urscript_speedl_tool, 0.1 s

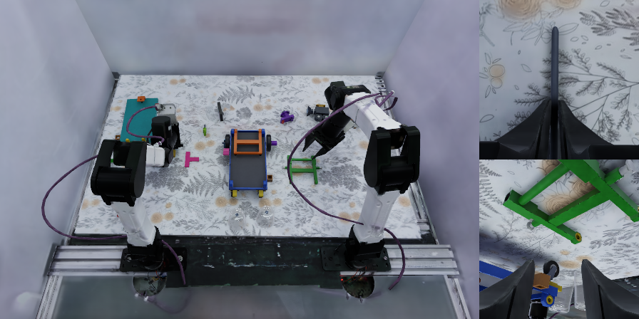R 233 847 524, -21 98 -4, 66 11 -75, 37. L -253 914 638, -4 52 85, 100 0 4, 5. Camera 937, -1 86 50, 100 1 0

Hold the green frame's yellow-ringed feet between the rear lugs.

speedl(in_tool([-0.006, 0.007, 0.000, 0.17, -0.17, -0.68]), a=5) # right
rq_move(150) # right
speedl(in_tool([0.000, 0.000, 0.000, 0.00, 0.00, 0.00]), a=5) # left
rq_move(255) # left
